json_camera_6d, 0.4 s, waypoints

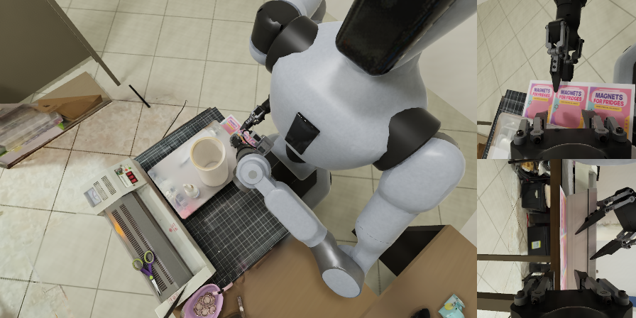R 16 -121 978, -74 67 -6, -11 -20 -97, 30. L 6 -73 925, -11 -36 93, 72 61 32, 52. Camera 904, 0 -30 -96
{"right": {"position": [0.016, -0.121, 0.978], "rotation": [0.666, 0.711, -0.223, -0.108, -0.204, -0.973], "gripper": 0.030}, "left": {"position": [0.006, -0.073, 0.925], "rotation": [0.682, -0.707, -0.189, 0.723, 0.611, 0.324], "gripper": 0.052}}

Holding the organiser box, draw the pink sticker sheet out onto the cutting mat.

{"right": {"position": [0.011, -0.114, 0.974], "rotation": [0.671, 0.707, -0.224, -0.107, -0.207, -0.973], "gripper": 0.025}, "left": {"position": [0.001, -0.075, 0.933], "rotation": [0.689, -0.703, -0.177, 0.715, 0.620, 0.324], "gripper": 0.051}}
